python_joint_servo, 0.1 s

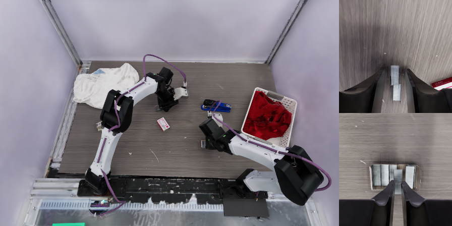R joints 40 71 31 -25 20 36, 205 -181 30, 52 0 -86, 1 -100 1, 11. L joints -31 136 110 -50 19 50, 414 28 17, 4 -41 -91, -99 -13 1, 29. Camera -166 -1 948, 50 2 -86, 1 -100 -1
right.servo_j([0.698, 1.247, 0.544, -0.439, 0.351, 0.622])
right.gripper.move(0.011)
left.servo_j([-0.537, 2.366, 1.926, -0.865, 0.333, 0.870])
left.gripper.move(0.029)

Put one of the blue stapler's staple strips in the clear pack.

right.servo_j([0.689, 1.251, 0.547, -0.440, 0.353, 0.628])
right.gripper.move(0.007)
left.servo_j([-0.537, 2.370, 1.926, -0.861, 0.331, 0.870])
left.gripper.move(0.009)
